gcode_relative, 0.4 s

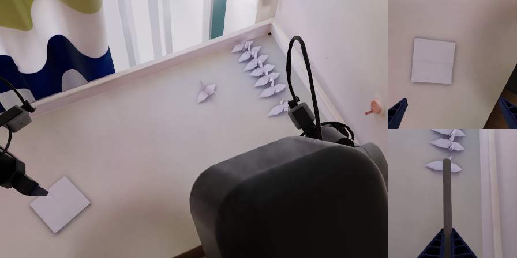R 337 -339 126, 64 -23 -73, 6 -94 35, 9. L 449 259 200, -6 -36 -93, -85 -47 24, 102. Camera -15 104 1098, 43 -19 -88, -40 -91 0

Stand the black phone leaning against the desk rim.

T1 G91 G1 X-1.7 Y-48.1 Z-34.3 A0.7 B1.7 C-3.2 S0.0
T2 G91 G1 X-0.3 Y-0.3 Z0.2 A-0.1 B-0.1 C0.0 S103.4
